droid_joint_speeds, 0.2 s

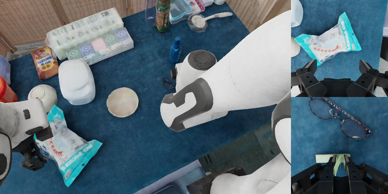R joints 25 6 -21 -164 11 169 -35, 346 -248 26, -1 0 -100, -30 -96 0, 16. L joints -24 -30 20 -157 12 127 29, 358 217 225, -1 0 -100, -100 -1 1, 85. Camera 136 4 836, 35 -16 -92, -42 -91 0

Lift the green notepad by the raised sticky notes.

[0.03, 0.00, -0.02, -0.02, -0.04, 0.04, 0.07, 0.93, 0.00, 0.00, 0.00, 0.00, 0.00, 0.00, 0.00, 0.00]
